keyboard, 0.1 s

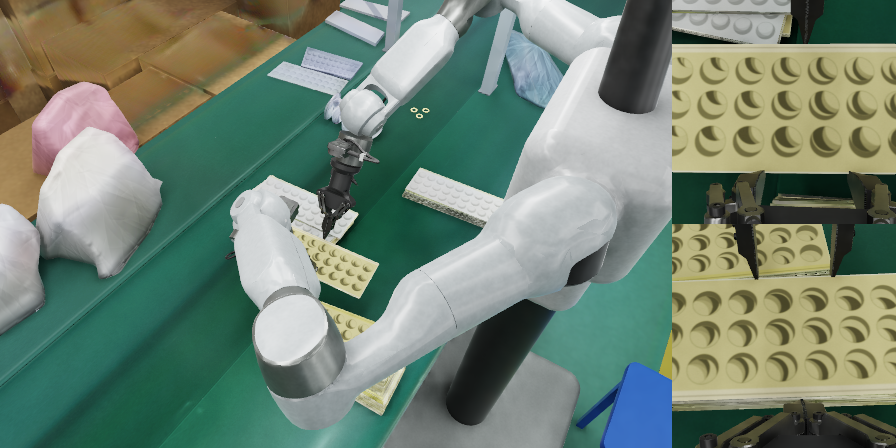R -26 906 725, -26 85 -46, -87 0 49, 0. L -80 900 625, 16 94 31, 88 1 -48, 63. Camera 1031, 0 76 65, 100 0 0

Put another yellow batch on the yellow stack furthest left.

R> d3 s14 L> d3 s14 x1
